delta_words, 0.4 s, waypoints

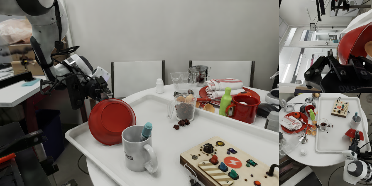R -114 258 569, 51 -7 -86, 4 100 -5, 33. Camera 396, -2 39 92, 100 6 0

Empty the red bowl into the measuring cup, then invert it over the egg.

R left 5 down 7 near 2 tipaway 13 tipleft 9 open 17
